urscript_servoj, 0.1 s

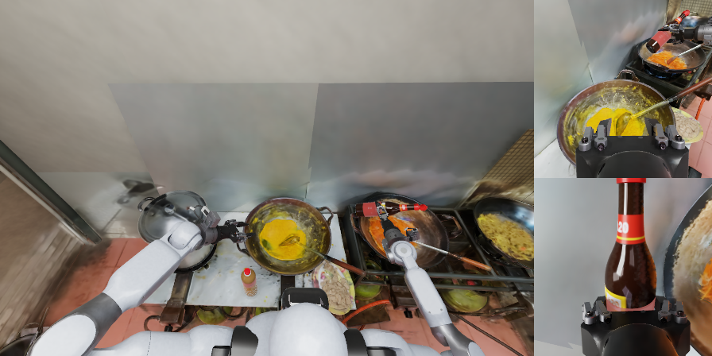R joints -59 28 29 103 130 2 23, 631 -461 406, 96 -4 -28, -28 -41 -87, 70. L joints 53 36 -25 -123 -105 18 27, 428 158 530, 46 -64 -62, -80 -59 1, 55. Camera -83 59 1382, 68 3 -73, 2 -100 -2
servoj([-1.0246, 0.4815, 0.5090, 1.7950, 2.2673, 0.0424, 0.4093]) # right
rq_move(57) # right
servoj([0.9283, 0.6324, -0.4374, -2.1533, -1.8252, 0.3176, 0.4755]) # left
rq_move(100) # left

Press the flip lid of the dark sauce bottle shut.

servoj([-1.0458, 0.4389, 0.4833, 1.8613, 2.1733, 0.0128, 0.4083]) # right
rq_move(173) # right
servoj([0.9141, 0.6514, -0.4253, -2.1652, -1.8259, 0.3408, 0.4739]) # left
rq_move(96) # left
